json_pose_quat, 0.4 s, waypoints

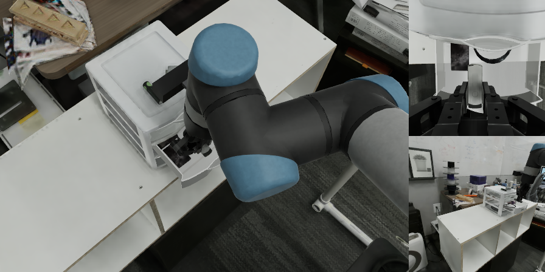R 548 -59 153, 13 0 -99, 0 -100 0, 16. Camera 316 141 785, 34 -30 -89, -65 -76 1
{"arm": {"position": [0.548, -0.059, 0.153], "rotation": [0.001, 0.998, -0.001, 0.067], "gripper": 0.016}}

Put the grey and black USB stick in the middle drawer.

{"arm": {"position": [0.551, -0.060, 0.091], "rotation": [0.000, 0.998, -0.002, 0.067], "gripper": 0.000}}
